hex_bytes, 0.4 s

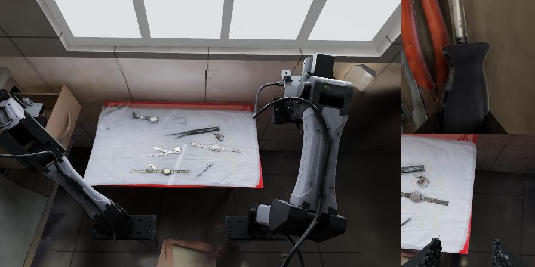R 246 541 389, -2 90 44, 100 0 3, 43. L -655 794 477, -22 96 19, 97 20 11, 29. Camera 856, 1 86 51, 100 -1 0

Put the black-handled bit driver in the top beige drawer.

8008008008008008008937FE7FA7FE8037FE7F9FFF
